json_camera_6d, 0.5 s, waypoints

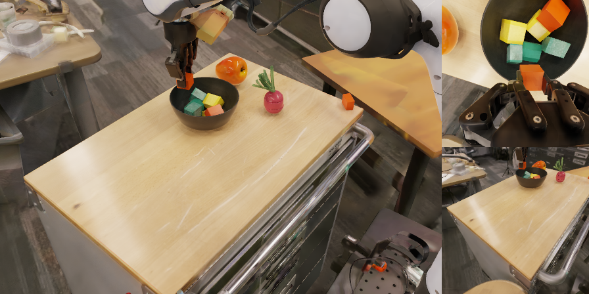R -88 -165 1074, 1 73 69, -32 65 -69, 32. Camera 686, 0 -75 -66
{"arm": {"position": [-0.088, -0.165, 1.074], "rotation": [0.947, 0.212, -0.240, -0.320, 0.652, -0.688], "gripper": 0.032}}

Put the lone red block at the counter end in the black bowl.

{"arm": {"position": [-0.094, -0.163, 1.070], "rotation": [0.954, 0.200, -0.225, -0.301, 0.624, -0.721], "gripper": 0.000}}
